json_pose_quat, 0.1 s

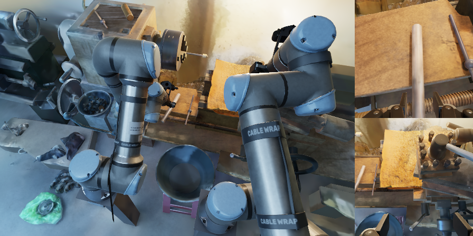R 370 -313 420, 47 -1 -88, 0 -100 2, 88. L 583 118 -124, 41 -7 -91, -18 -98 0, 39. Camera -215 -136 960, 55 13 -83, 24 -97 0
{"right": {"position": [0.370, -0.313, 0.420], "rotation": [0.009, 0.970, 0.004, 0.243], "gripper": 0.088}, "left": {"position": [0.583, 0.118, -0.124], "rotation": [0.018, 0.972, -0.089, 0.215], "gripper": 0.039}}

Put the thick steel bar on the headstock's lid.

{"left": {"position": [0.588, 0.116, -0.136], "rotation": [0.018, 0.972, -0.090, 0.216]}}
